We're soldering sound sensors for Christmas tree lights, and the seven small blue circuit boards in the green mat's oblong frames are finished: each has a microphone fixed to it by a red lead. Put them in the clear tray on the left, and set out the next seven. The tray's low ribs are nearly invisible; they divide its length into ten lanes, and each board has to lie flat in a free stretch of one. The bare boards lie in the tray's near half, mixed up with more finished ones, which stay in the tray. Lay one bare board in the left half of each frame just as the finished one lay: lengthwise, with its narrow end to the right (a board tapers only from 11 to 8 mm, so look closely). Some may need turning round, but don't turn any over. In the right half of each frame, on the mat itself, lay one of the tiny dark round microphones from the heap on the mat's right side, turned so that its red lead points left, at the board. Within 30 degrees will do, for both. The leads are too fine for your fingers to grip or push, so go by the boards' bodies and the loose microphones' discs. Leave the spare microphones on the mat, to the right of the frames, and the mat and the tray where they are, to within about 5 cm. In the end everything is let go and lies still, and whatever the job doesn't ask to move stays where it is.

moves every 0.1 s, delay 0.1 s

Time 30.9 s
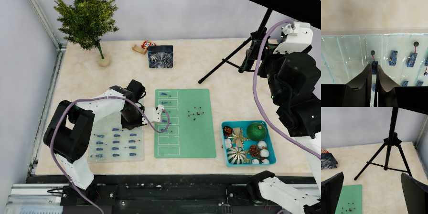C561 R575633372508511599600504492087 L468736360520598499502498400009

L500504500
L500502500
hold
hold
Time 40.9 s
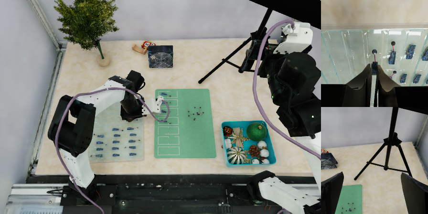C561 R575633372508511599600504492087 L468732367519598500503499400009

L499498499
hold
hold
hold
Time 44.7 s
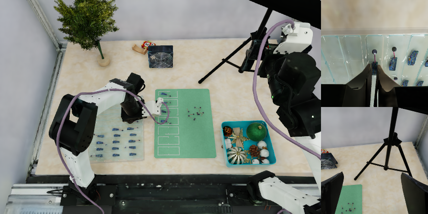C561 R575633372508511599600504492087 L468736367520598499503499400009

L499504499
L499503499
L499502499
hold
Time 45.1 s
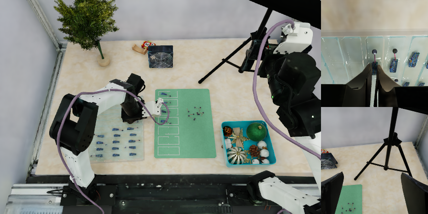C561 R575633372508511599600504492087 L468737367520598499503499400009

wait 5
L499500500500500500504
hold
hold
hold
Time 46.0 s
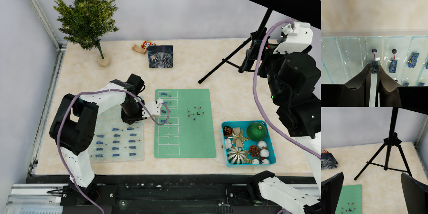C561 R575633372508511599600504492087 L468737367520598499503498400012

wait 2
L501493502
L501487503
L501480503
L501474503
L515467502501501499500
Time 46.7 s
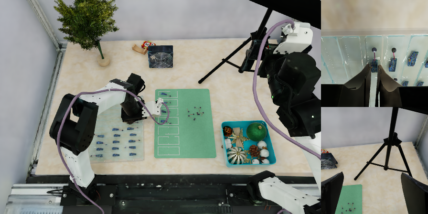C561 R575633372508511599600504492087 L468737367520598499503498400012

L529463501
L542467501501502499500
L549475498
L548487495498501501500
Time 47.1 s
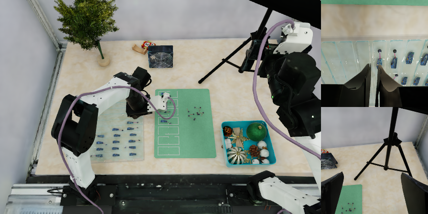C561 R575633372508511599600504492087 L476728369521598501501501400012

L529496493497499502500
L529497495497499502500
L532495497
L543494500
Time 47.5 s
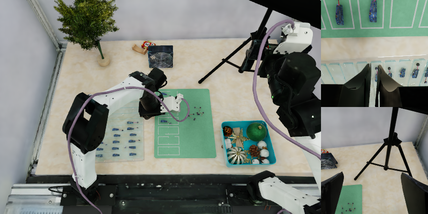C561 R575633372508511599600504492087 L487728368520598499498499400012

L535495498
L533497496499500501522
L528497497499500501522
L527495500500500501516
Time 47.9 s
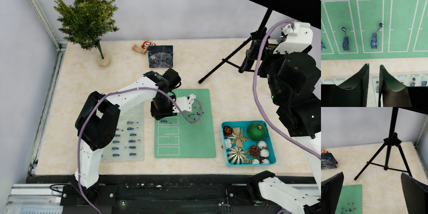C561 R575633372508511599600504492087 L499729368520598498497499400026

L518503498
L508508496
L503511498
L502513499
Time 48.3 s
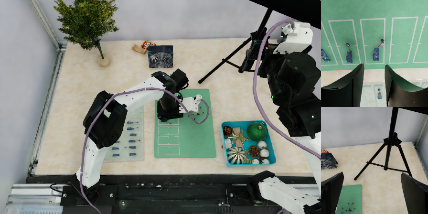C561 R575633372508511599600504492087 L504730368519598498496499400034

L502512499
L503510500
L503508501
L504509501
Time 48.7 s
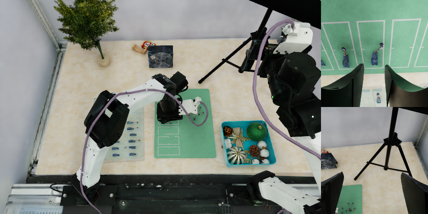C561 R575633372508511599600504492087 L503734368519598497496498400034

L503509500
L503508500
L503506500
L503504500
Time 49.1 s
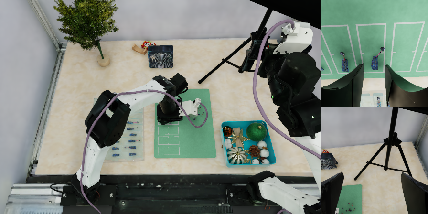C561 R575633372508511599600504492087 L503736368519598498496498400034

L503504500
L503503500
L503502500
L502501500
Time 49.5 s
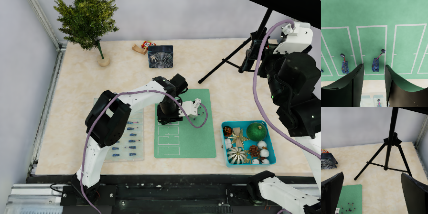C561 R575633372508511599600504492087 L504737368519598498496499400034

L502501499
L502501499
L502501499
L502501499
hold
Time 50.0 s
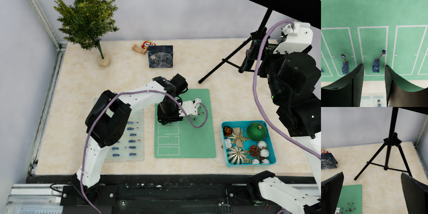C561 R575633372508511599600504492087 L504737368519598498497499400034

hold
hold
hold
hold
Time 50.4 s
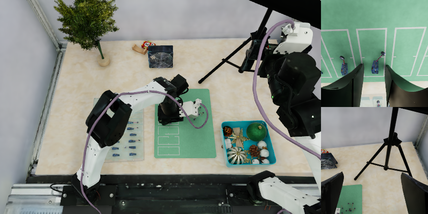C561 R575633372508511599600504492087 L504737368519598498497499400034

hold
L500499501500500500473
L500499501500500500473
L500499501500500500481
hold
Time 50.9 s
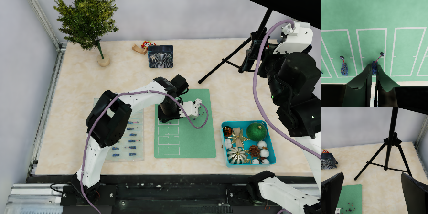C561 R575633372508511599600504492087 L504737368519598498497499400009

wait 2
L501493501
L502487502
L501480502
L501475502
L484472502500499500500
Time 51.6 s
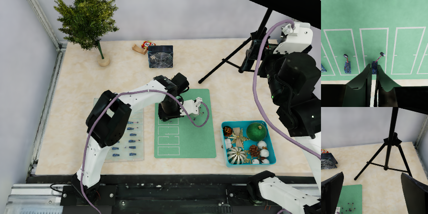C561 R575633372508511599600504492087 L505735369520598499497499400009

L468468502499498500500
L455471504
L447472506500498499500
L446475507501499498500
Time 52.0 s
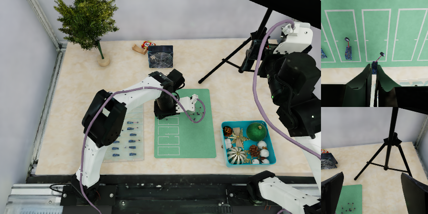C561 R575633372508511599600504492087 L498731370518598498500498400009

L462481502
L465486501500502498500
L464489501500502497500
L459490502500501497500
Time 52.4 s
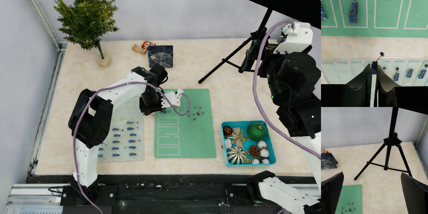C561 R575633372508511599600504492087 L485729372517599498503498400009

L464488503501500497500
L472488504502501496500
L480489502502502496500
L482492500502502496500
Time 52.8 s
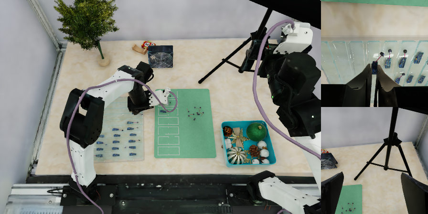C561 R575633372508511599600504492087 L473730374516599497505496400009

L484492501502502495500
L486490502503501495500
L492488503503501495500
L498490502504502495500
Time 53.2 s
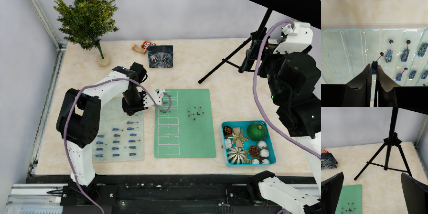C561 R575633372508511599600504492087 L468731374515599496505495400009

L501494501503502495500
L501496500503502495500
L502497501503501495500
L502498501503501495500
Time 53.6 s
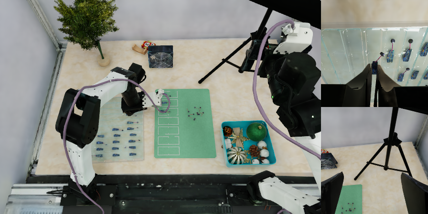C561 R575633372508511599600504492087 L467732374516599497504496400009

L502495501503501495500
L502494501502501495500
L502492501502501496500
L501491501502501496500
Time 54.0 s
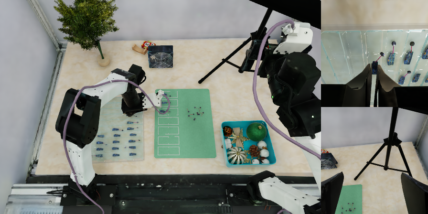C561 R575633372508511599600504492087 L467733374516599497504497400009

L501491501502501496500
L501491500502501496500
L501492500502500496500
L501492500502500497500
L501495501
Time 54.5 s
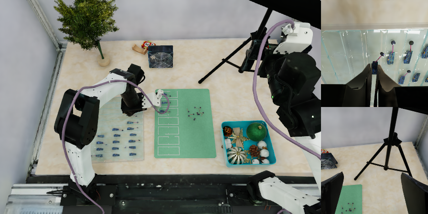C561 R575633372508511599600504492087 L467732374518598498504497400009

hold
hold
hold
hold
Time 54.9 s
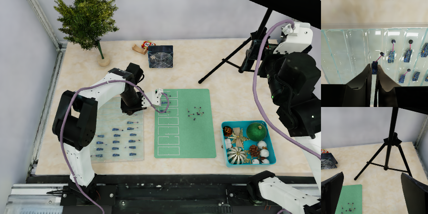C561 R575633372508511599600504492087 L468731374520598500503499400009

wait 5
L499504499
L499507499
L499510499
L500509501
L500509501
L500509502
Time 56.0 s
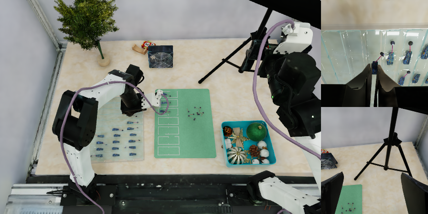C561 R575633372508511599600504492087 L468733374520598500503499400009

L500508501
L500507500
L500506500
L499506499
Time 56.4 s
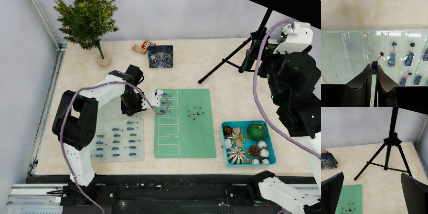C561 R575633372508511599600504492087 L468733374521598501503500400009

L499506499
L499506499
L499506499
L499505499
L500504500
L500502500
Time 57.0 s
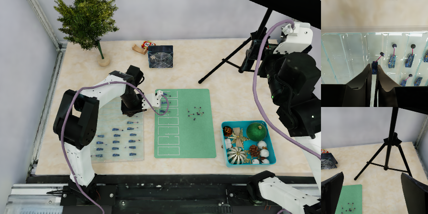C561 R575633372508511599600504492087 L468734374520598499503499400009

hold
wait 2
L500501500
L500504501
L500505500
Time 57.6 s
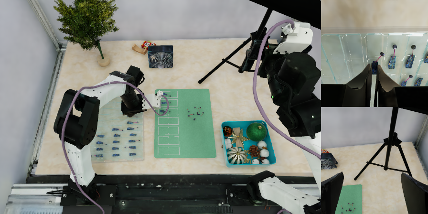C561 R575633372508511599600504492087 L468735374520598499503499400009

L499507500
L499507499
L499506500
L500504500
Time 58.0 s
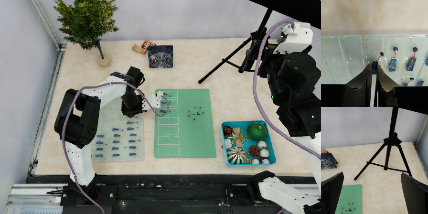C561 R575633372508511599600504492087 L468736374520598499503499400009

L500503500
L499502500
L499502499
L499502499
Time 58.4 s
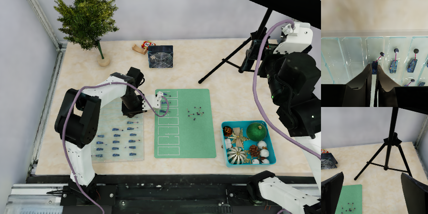C561 R575633372508511599600504492087 L468737374520598499503499400009

hold
hold
L500501500499500500504
hold
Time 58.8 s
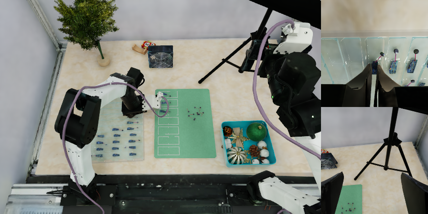C561 R575633372508511599600504492087 L468737374520598499503499400010

hold
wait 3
L501492502
L501485503501500500500
L501478503
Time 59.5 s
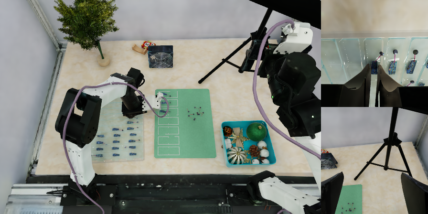C561 R575633372508511599600504492087 L468738374520598499504498400012

L501474502
L514469503501503500500
L528464504501506500500
L541468504501507499500
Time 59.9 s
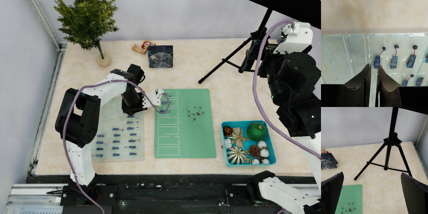C561 R575633372508511599600504492087 L469733376520598499503498400012

L549480501500508500500
L548495495497507502500
L545501495496505503500
L545500497497504503500
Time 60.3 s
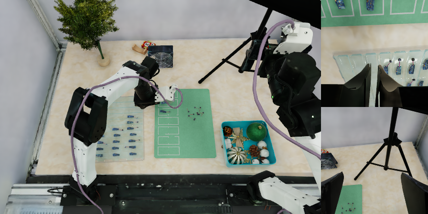C561 R575633372508511599600504492087 L483727379521598499494501400012

L545498500498504502500
L544498500499505502522
L539499498499506502522
L528499496499505502516
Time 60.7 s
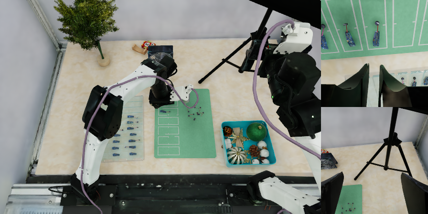C561 R575633372508511599600504492087 L496728381521598497489500401018

L515505494499503502500
L505510494
L501513495
L501516495
